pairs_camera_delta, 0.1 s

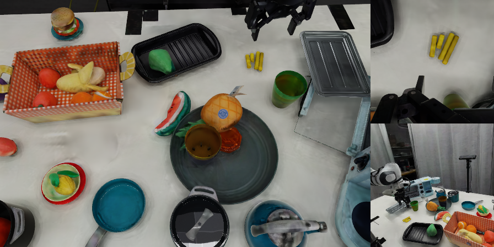R 215 -218 662, 3 46 89, 98 -18 6, 88. Camera 617, -1 -45 -89

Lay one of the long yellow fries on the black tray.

position x=-1 y=+6 z=+12 rotation rx=+0.8 ry=-1.8 rz=-0.8
